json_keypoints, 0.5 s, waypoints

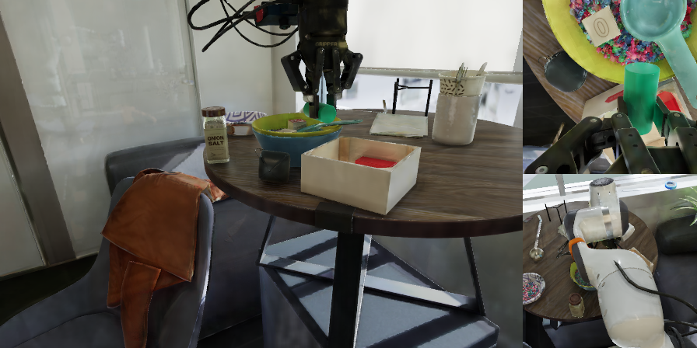R 559 -370 112, -9 -7 -99, 84 -54 -4, 29. Camera 76 -607 215, 74 57 -37, 59 -80 -5
{"arm": {"points": [569.6, -361.8, 231.5, 538.2, -357.1, 113.3, 579.0, -383.6, 111.4]}}

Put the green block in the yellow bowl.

{"arm": {"points": [598.5, -265.4, 237.7, 581.6, -261.9, 118.5, 591.5, -279.7, 118.3]}}
